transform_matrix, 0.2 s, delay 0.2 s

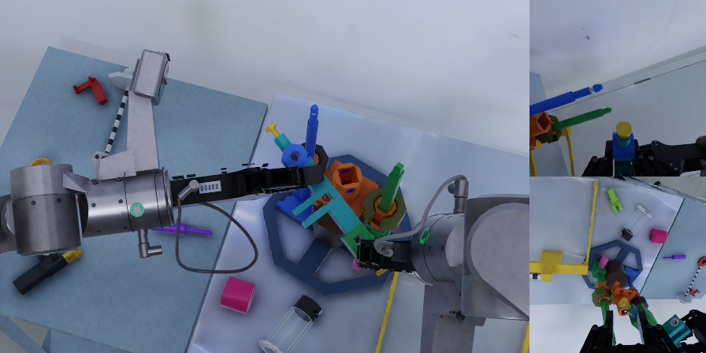R 387 -67 255, 25 26 -93, -23 95 20, 28. L 442 26 264, 42 -91 -1, -28 -14 95, 20. Camera 104 -29 1031, 39 12 -91, 29 -96 0
right matrix: -0.939 -0.233 0.255 0.387 -0.166 0.951 0.260 -0.067 -0.303 0.202 -0.931 0.255; gripper: 0.028
left matrix: 0.862 -0.277 0.424 0.442 0.402 -0.138 -0.905 0.026 0.309 0.951 -0.008 0.264; gripper: 0.020

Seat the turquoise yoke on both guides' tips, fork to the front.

right matrix: -0.959 0.095 0.266 0.417 0.216 0.855 0.472 -0.118 -0.183 0.510 -0.840 0.229; gripper: 0.029
left matrix: 0.748 -0.026 0.663 0.497 0.663 -0.025 -0.749 0.027 0.036 0.999 -0.002 0.295; gripper: 0.000
